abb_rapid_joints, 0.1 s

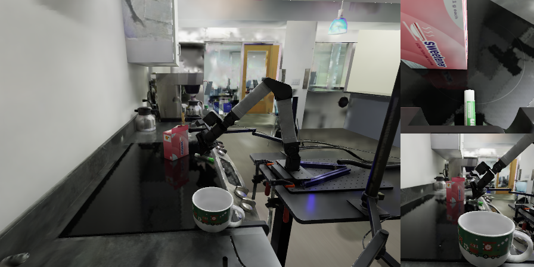R joints -17 104 58 -1 18 19, 402 -163 36, 53 -49 -69, -68 -73 -1, 43. Camera 500 814 441, -7 -95 -29, -100 8 0
MoveAbsJ [-16.9,103.8,58.3,-1.0,18.1,19.2], vmax, fine, tool0;
g_MoveTo 42.6;

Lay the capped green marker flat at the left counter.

MoveAbsJ [-17.3,106.2,57.5,0.5,16.8,18.0], vmax, fine, tool0;
g_MoveTo 43.1;
